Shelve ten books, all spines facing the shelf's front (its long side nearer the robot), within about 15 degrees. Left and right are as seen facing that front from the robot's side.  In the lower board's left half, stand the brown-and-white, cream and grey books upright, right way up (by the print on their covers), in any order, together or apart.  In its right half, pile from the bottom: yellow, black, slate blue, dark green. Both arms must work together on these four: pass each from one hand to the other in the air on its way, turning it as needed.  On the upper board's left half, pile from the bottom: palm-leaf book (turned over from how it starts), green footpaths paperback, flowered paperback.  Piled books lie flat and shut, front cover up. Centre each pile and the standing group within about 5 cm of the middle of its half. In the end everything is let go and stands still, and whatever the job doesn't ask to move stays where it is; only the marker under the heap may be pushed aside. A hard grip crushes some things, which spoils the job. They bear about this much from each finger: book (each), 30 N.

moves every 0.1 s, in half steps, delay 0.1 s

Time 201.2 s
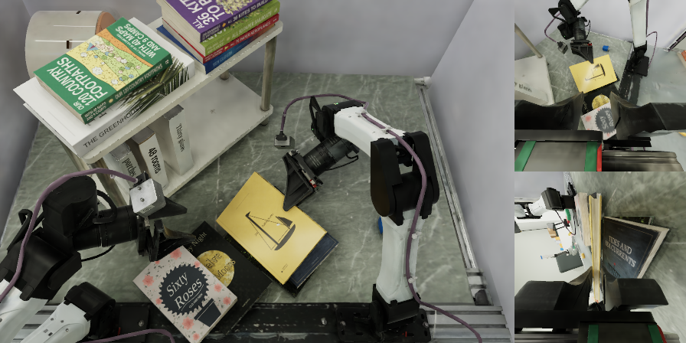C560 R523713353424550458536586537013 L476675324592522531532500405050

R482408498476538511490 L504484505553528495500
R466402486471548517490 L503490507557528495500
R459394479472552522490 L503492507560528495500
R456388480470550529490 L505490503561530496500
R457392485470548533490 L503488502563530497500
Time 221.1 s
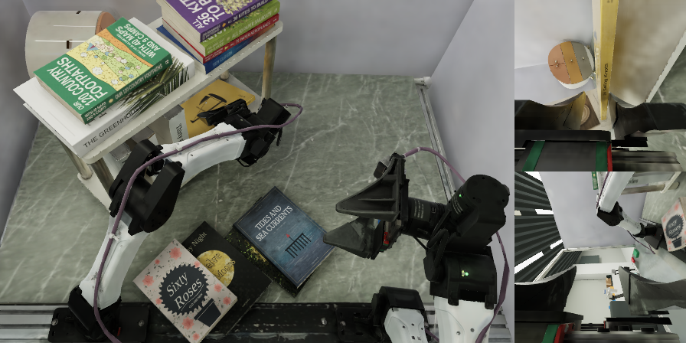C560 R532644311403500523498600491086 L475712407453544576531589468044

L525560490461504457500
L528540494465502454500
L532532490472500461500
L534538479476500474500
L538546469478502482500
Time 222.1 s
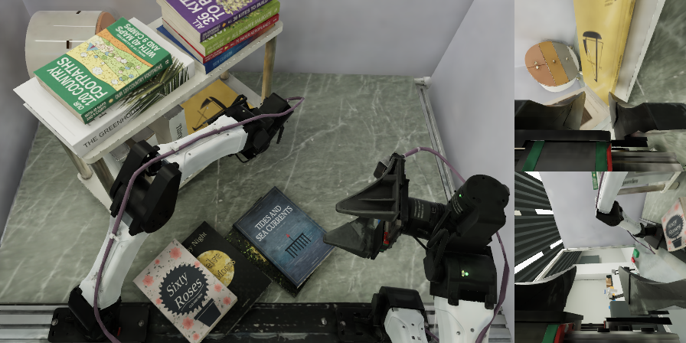C560 R532644311403500523498600491086 L480713403462560571546578459044

L538552477483506489500
L538550477483506489500
L533550481482506491500
L527550486482504491500
L522550490482504491500
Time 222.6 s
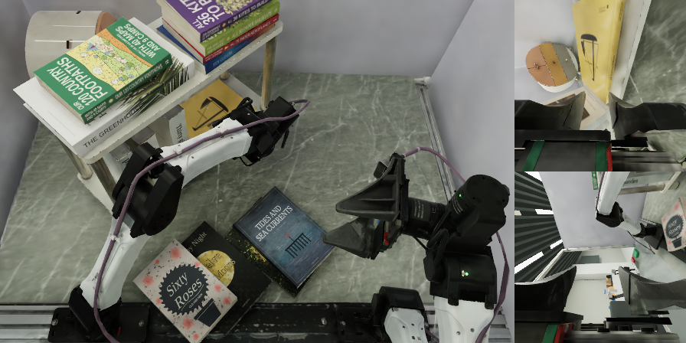C560 R532644311403500523498600491086 L483712401463560571546578458044

L522552490482504491500
L521554489482504491500
L521554489482504491500
L519550488484504492500
L518538490486504492500
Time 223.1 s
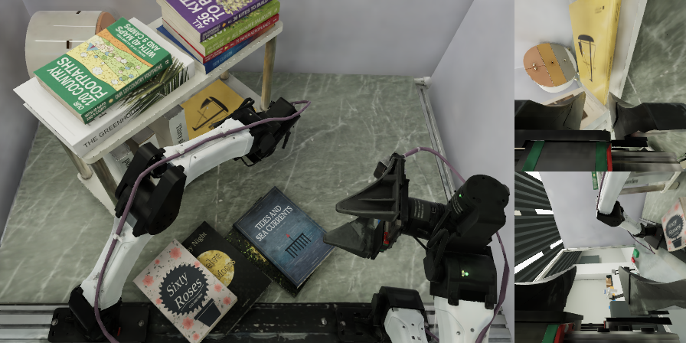C560 R532644311403500523498600491086 L484716401463562569547577456044

L516520493489504491500
L513506494494504491500
L508500498497502493500
L504500498
hold
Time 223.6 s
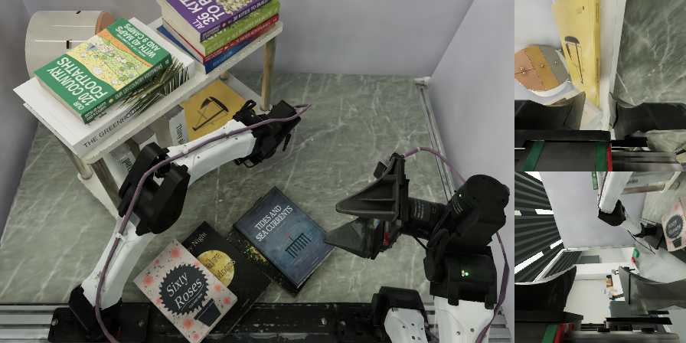C560 R532644311403500523498600491086 L486719400466567567549573452044

hold
L497496501
L497496501
L497496501
L497496501
L497496501
L497496501
L497496501
R491522511506492494492 L505476492500504504500
R481542523512486489492 L513454482497508508500
R475554529511482486486 L513426487499512506491
R473558532508482486491 L511400497503514502491
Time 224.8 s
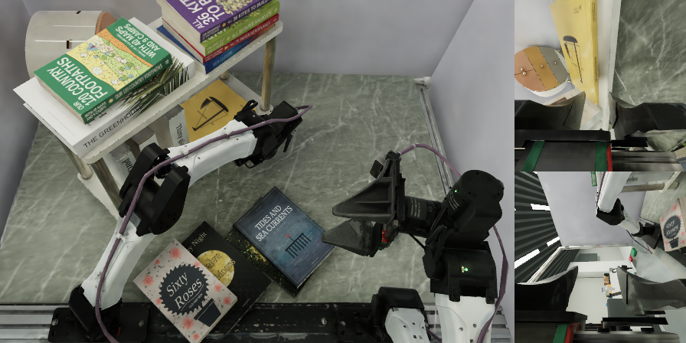C560 R530646311402501518500600494077 L487717398467567566548572450043

R476554530508486486494 L499392506504514500493
R476552520510486487492 L486382500504514500492
R475552517510484487492 L481376493506514499493
R473552514509482489494 L475376487504516498495
R472552515507482488491 L473384476501516498492
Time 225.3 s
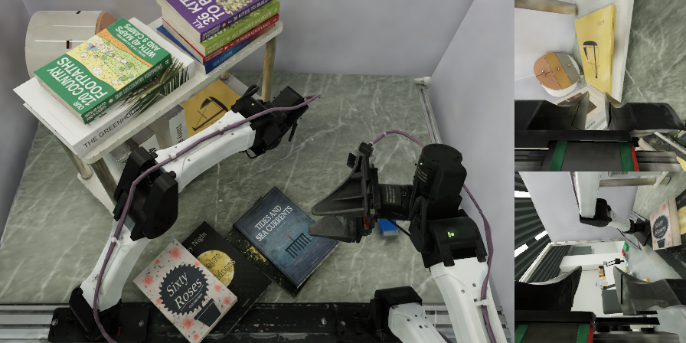C560 R525655317401509506508600496063 L488699397473565571543574448028

R473552514508482486492 L471392468501518498493
R471554513508482486494 L469400462501518498495
R472550511510482487491 L466416446498518499492
R472548506512482489492 L461434433496518502493
R474546505512482489494 L463452427492518505494
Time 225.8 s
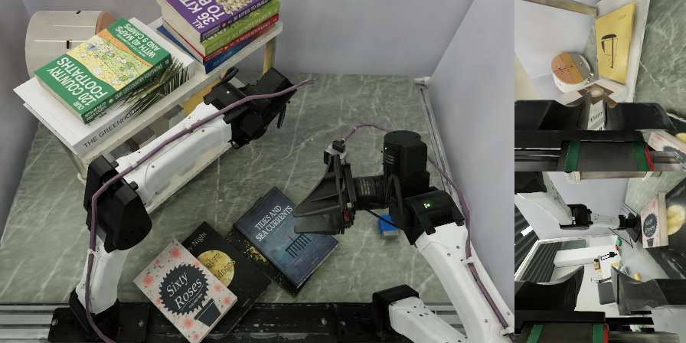C560 R519665321401516495517599497047 L482681390480564574541574448014

R473544502514482490491 L468466419492520505494
R472546504511480490492 L467476416492522505494
R472548504509480489494 L465482412492522505500
R480534502510486492500 L476488440493516503500
R481532500510486492492 L478492441495516504500
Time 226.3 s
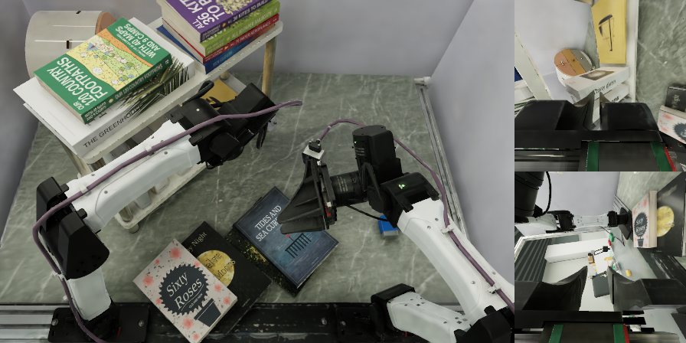C560 R514673323404523486523597502038 L475674375486565575534574442007

R480532497510484492492 L476504436494516506500
R474540500508480491494 L468514419490518508500
R481536500505484492500 L477504439494514506500
R482538498507484493492 L476502440496514502495
R482536496509482494492 L475514435495514504495
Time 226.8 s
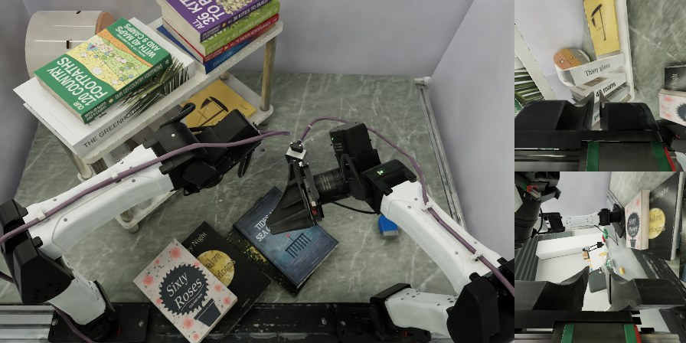C560 R511679324406528480528596506030 L470674364491566575528574438005

R476542497508480491494 L470528420492518509500
R482534496504482493500 L479518440494514506500
R482538496505484492492 L480522441495512504500
R482538496507482493492 L483536440494512506500
R475544494508480491494 L481552425494516510500
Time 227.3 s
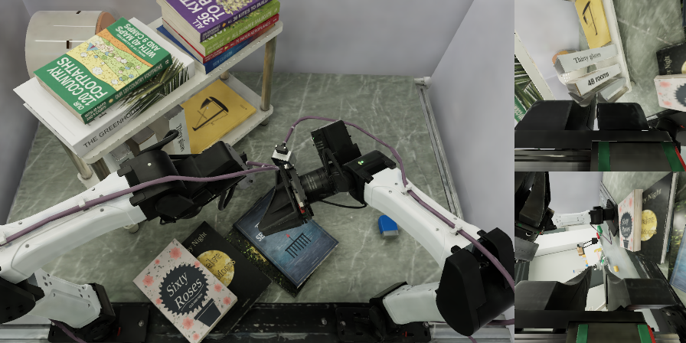C560 R506686325410534472532594512015 L466677350497568574519573434000

R474550496506478490493 L484554419494518513500
R477552495506478490494 L487554423495518511500
R477550495506478490500 L486556428497516512500
R485536493506482494500 L486542454498508511500
R485536490504482493495 L488542455500508512500
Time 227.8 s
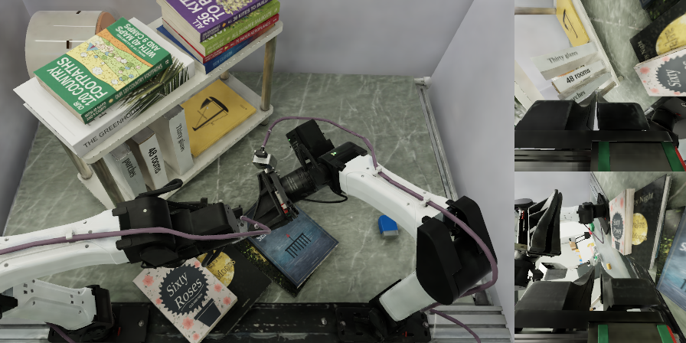C560 R502694327416540465537591517007 L465687335504571570504570429000

R485538490504482493495 L489544453500510512500
R478544493505478492500 L488558440499516516500
R485538490503482492500 L487544452499514513500
R487540490503482492500 L487544457500512512500
R487540490503482492500 L486546454499514513500
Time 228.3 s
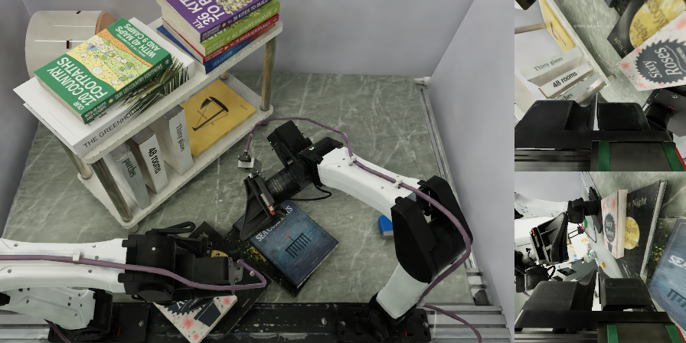C560 R498702328421546458540589523000 L465696324508573568490568428000

R482544491503480492500 L485560441498518515500
R484538488501482494500 L487548452498514515500
R488540485501482494500 L485550453498514515500
R487540487503482492500 L485554448497514517500
R480546490503478492500 L481568436495520523500
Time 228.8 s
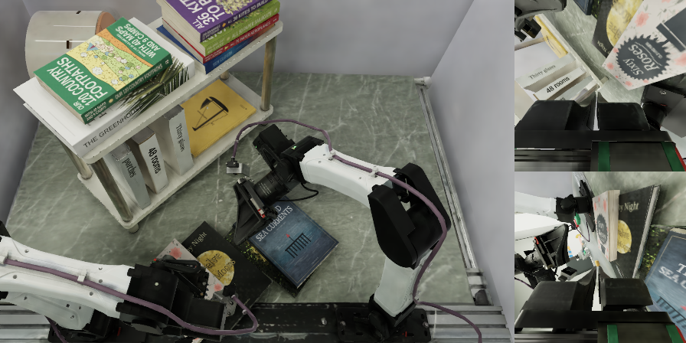C560 R495708328426550454541587528000 L464703315513574566478567429000

R487538487501482491500 L484554450495514520500
R488540485501482491500 L479554451496514518500
R489540484501482491500 L479558447496516518500
R482544487501480491500 L475568437496524521500
R477554483501480491500 L474576432495526523500
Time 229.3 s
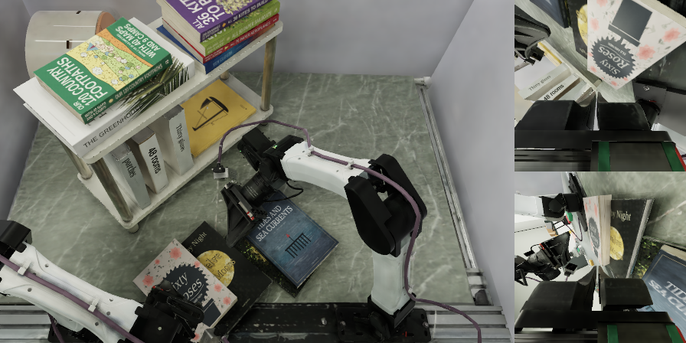C560 R490716329433554449542584534000 L462713304516576563460564434000

R478556479499480490500 L475576435495526520500
R482548479501482491500 L476568445496522518500
R479540480500484493500 L480566460499522516500
R480534478500486496500 L483562475500522514500
R480530478499488494500 L485558486501522513500
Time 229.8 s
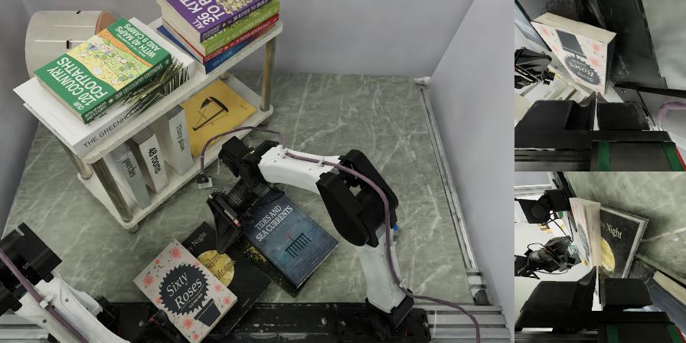C560 R485726328441558445543581539000 L459726293522578558441558444000

R483526478498490496500 L487550490503520511500
R488520481499492497500 L486536500504514512500
R494514482498492499500 L483524508506508513500
R496508483497494498500 L479516518508504514500
R497508482497494498500 L478512520509502515500
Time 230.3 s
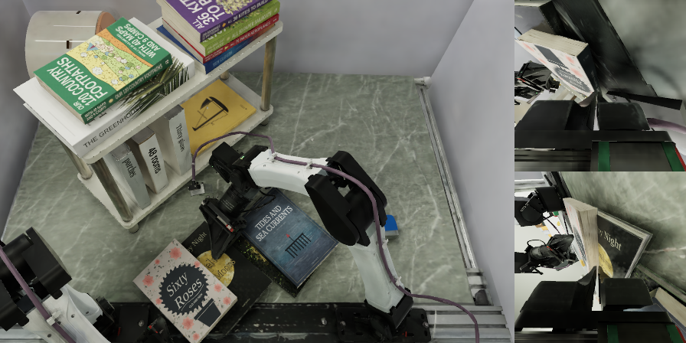C560 R482729327443560443543580541000 L458732292525578557436558449000

R498508480497494498500 L476512523509502515500
R499508478495494497500 L476510523509500515500
R500508481495494497500 L477508521509500515500
R499508483495494497500 L481506516509502513500
R501508484495494497500 L484504514507502511500
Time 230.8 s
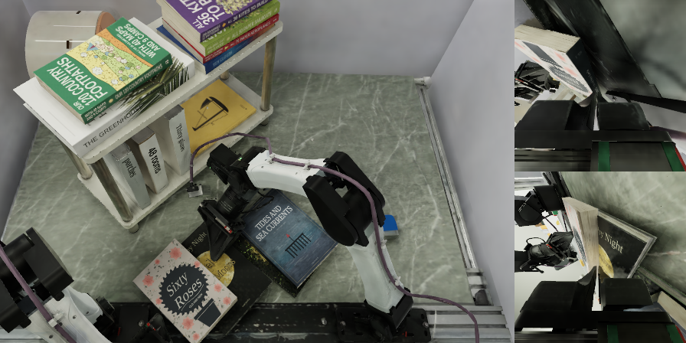C560 R482729326444560443543580542000 L456733293524578558435557450000

R501506484497496498500 L484504514507502511500
R503504483495496497500 L485504512507500511500
R504504482495496497500 L485504512507500511500
R505504484495496497500 L486502510505500510500
R506504487 L490502508504500509500
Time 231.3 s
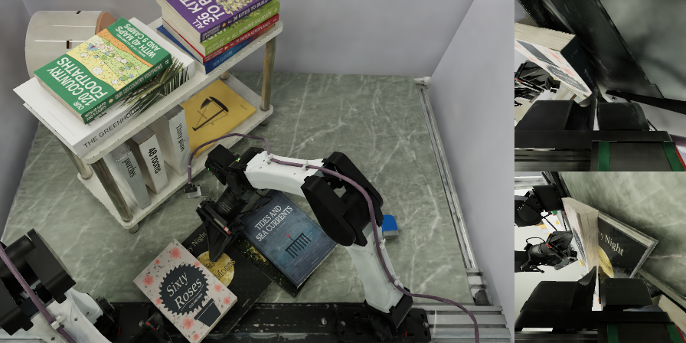C560 R481730326445560442542580542000 L455733294522577560433557452000

R505504492 L494500506
R505500496 L495498504
R502498497 L495498504
L497498505
L498498503
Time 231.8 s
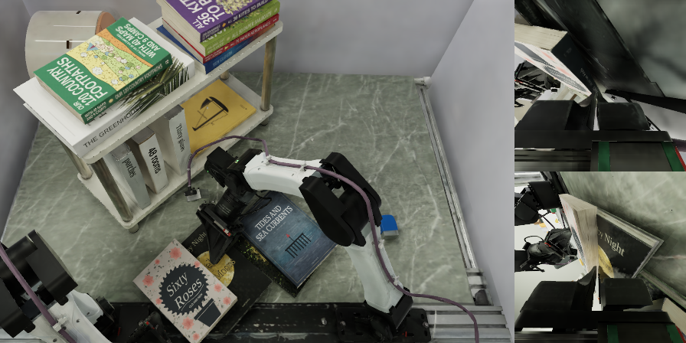C560 R482730325446560441543580542000 L455733295520577560431555452000

hold
hold
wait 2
R495504497502500504500 L513508499500502496500
R490508494506498506500 L522518499500504493500
R490510494504498505500 L522518499500504493500
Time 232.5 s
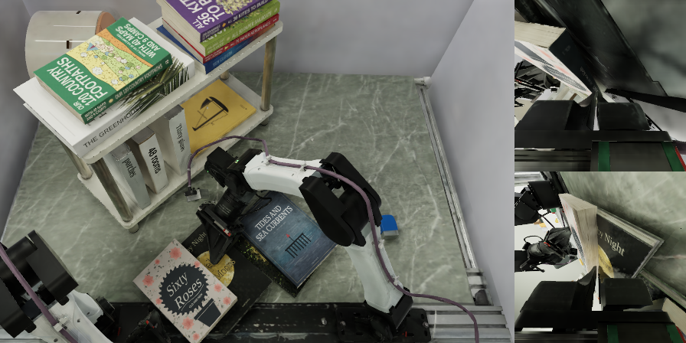C560 R482730324446560441543580542000 L454733295519577561431554452000

R493508489 L520518498500504493500
R496508488 L519516496498502492500
R496508491 L517514499500502493500
R494502494 L512512503501502494500
R486496496 L511508502501502494500
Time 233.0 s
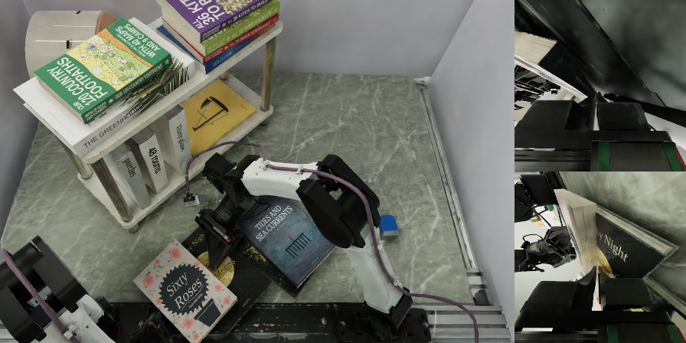C560 R481733322447560440541580544000 L455737296518577561430554452000

R485496493 L512504500503502492500
R484496488 L516500501504504490500
R486494484499502502500 L520496503505506489500
R491492487 L520496503505506489500
R492490490498502503500 L523494505506506487500
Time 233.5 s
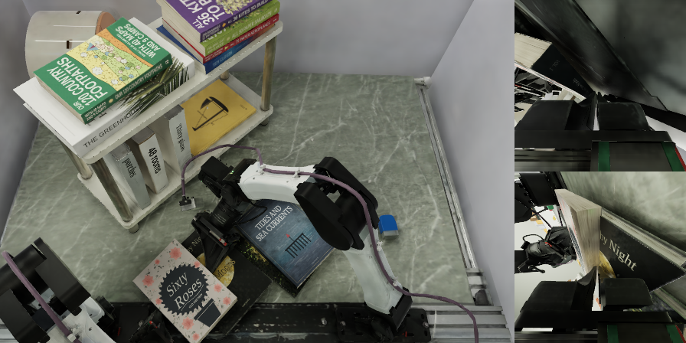C560 R480733320447560440540580544000 L455737296518577562430554453000

R492490490495500504500 L525492506507506488500
R492490490 L523492505506506487500
R492488490 L520494503505506489500
R492488490 L520494503505506489500
R492488490 L520494503505506489500
R492488490 L520494503505504489500
R492488490 L520494503505506489500
R492488490 L520494503505504489500
R494490491 L520494503505504489500
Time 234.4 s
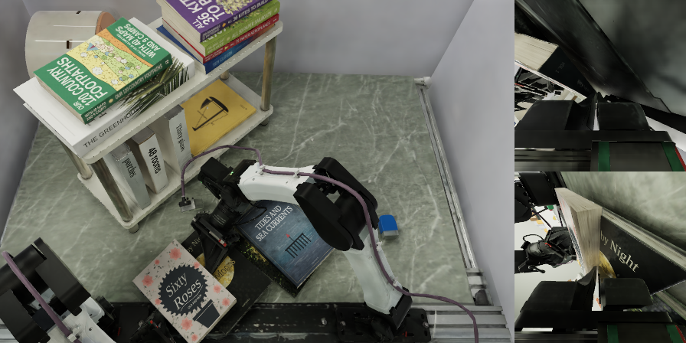C560 R479733320447560440540580544000 L455737297519576562430555454000

R493490493 L520492503505504489500
R493490493 L520492503505504489500
R493490493 L518490504505504492500
R493490493 L517490503505504492500
R493490493 L517490503505504492500
R493490493 L517490503505504492500
R493490493 L517490503505504492500
R493490493 L517490503505504492500
R493490493 L517490503505504492500
R493490493 L517490503505504492500
R494482491 L517490503505504492500
R495474490495500504500 L517490503505504492500
R493464489493500507507 L517490503505504492500
R491456487492500509507 L517490503505504492500
R488448485490500513529 L517490503505504492500
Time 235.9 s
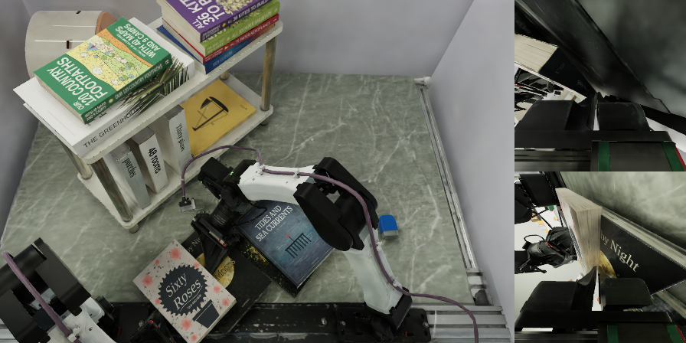C560 R480733320447560440541580543001 L455737297519576562430555454000

R483438485488500516527 L516490505507504493500
R477434481487500518530 L517488506507506493500
R472438478489500517513 L517482511510508495500
R468442475490500515508 L516480512512508496500
R465448476495498516500 L511478516515508498500
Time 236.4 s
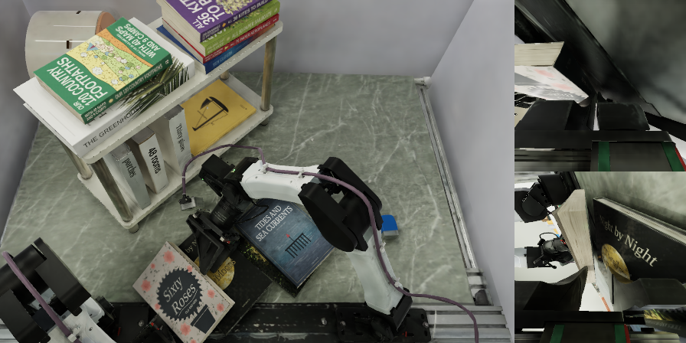C560 R479727318444553436539585536038 L456739295521578559433556451000

R465454473498498515500 L508476517514508500500
R463460472501498513500 L507476519516508501500
R460468473503500511500 L503474521517508503500
R462478474505500508500 L501474522517508503500
R470494484508502503500 L499474521516506505500
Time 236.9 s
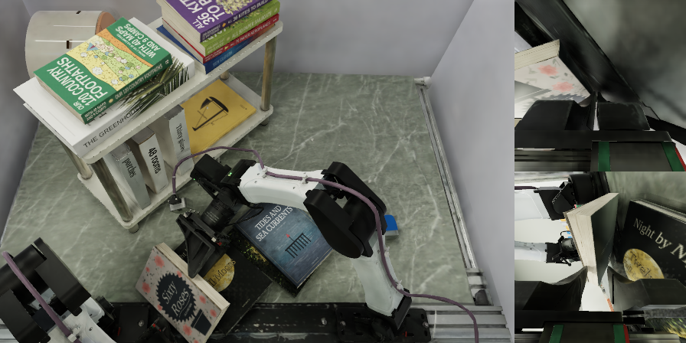C560 R473717312440541431531591528038 L458739294524577559434557451000

R482506496510504499500 L496478518515504507500
R490514505514506497500 L492488509506500506500
R494518510515508495500 L492502495495496504500
R495518511517508496500 L490512489489494503500
R498518515518508494500 L492514486486492503500
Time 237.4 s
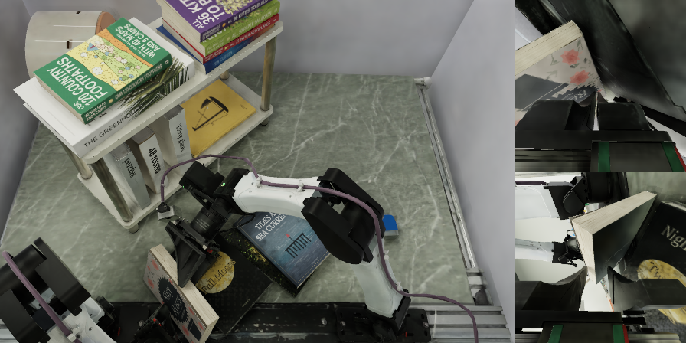C560 R469714306441536428527593525039 L459734299527570567431562463000

R501520517518508494500 L492516486486492503500
R502520520518508494500 L492516486488494504500
R502520523518508494500 L492516486489496503500
R502520523518508494500 L491514487491496504500
R503520521518508494500 L495512490492496502500
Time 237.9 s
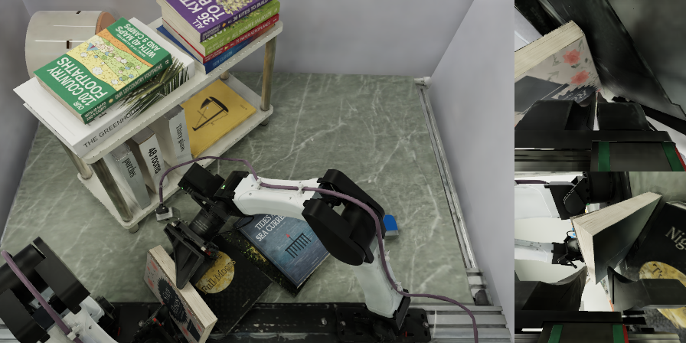C560 R468713306440536428526593525039 L458735298525571565431561460000

R502520520516508493500 L495508492
R501520517515506495500 L499506494
R499520513510504495500
R500518512508504495500
R500518512508502495500
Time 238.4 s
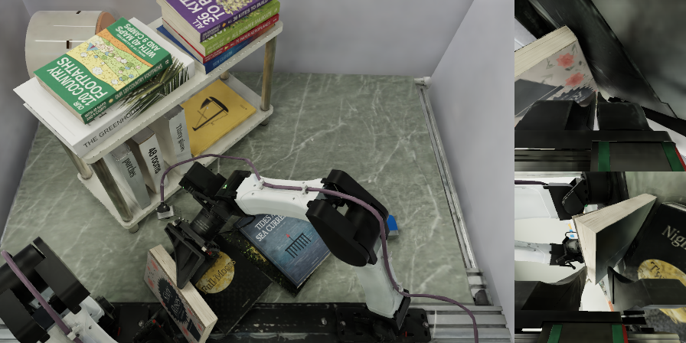C560 R469713306440539430527592528039 L458736297523574563432559456000

R501516510508502495500
R499516509508502495500
R499516509505504496500
R497514508505502496500
R497514508505502496500
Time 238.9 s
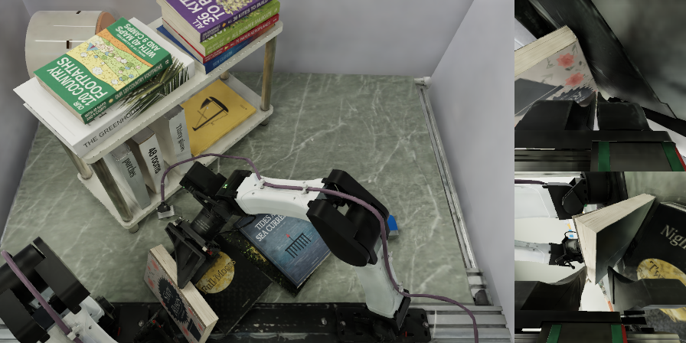C560 R469714306440539431527592529040 L458736297523574563432559456000

R497514508505502496500
R497514508505502496500
R497514508
R497514508
R497514505
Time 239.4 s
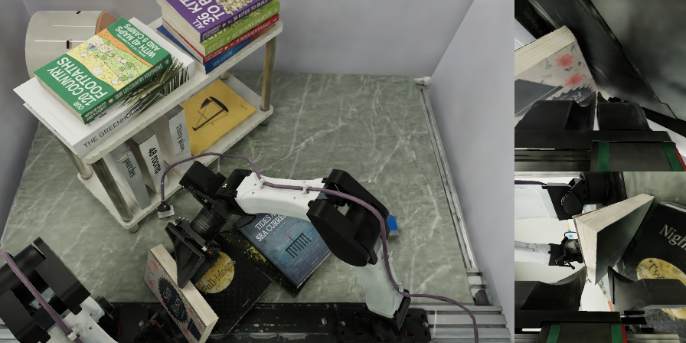C560 R469714307440540431528591530040 L458736297523574563432559456000

R497514505
R497514505
R497514505
R498506503500502500500
R499498502
R501494498501504498509
R500490496504504493509
R500488493506504490522
R500480486506504487515
R496480481511502483512
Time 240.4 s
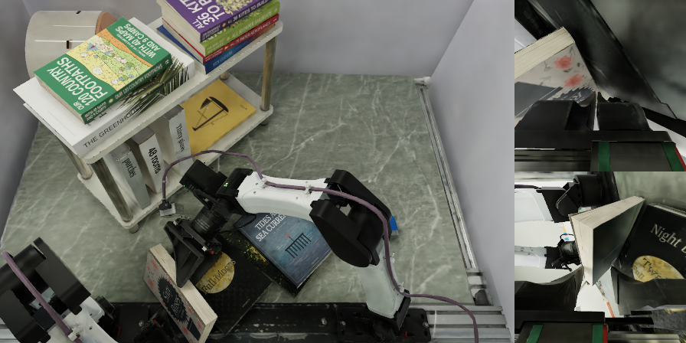C560 R470716308440549436534587535064 L458736297523574563432559456000

R492476479514500481500
R490480478519500477500
R492486479521500473500
R496492481522502472500
R499496483524502470500
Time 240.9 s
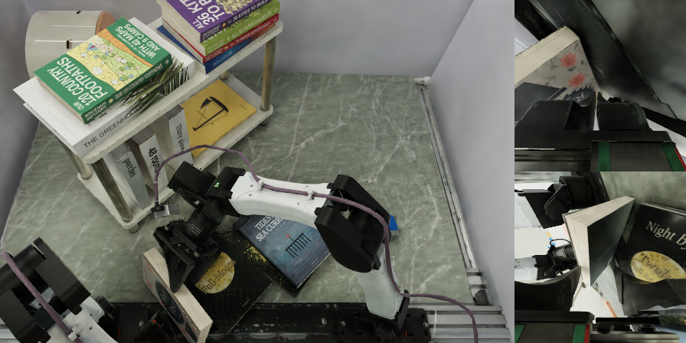C560 R468715307447564444543577547066 L458736297523574563432559456000

R499502483523502467500
R502508482521504466500
R502514482521504463500
R502518478516506463500
R496518476509504470500
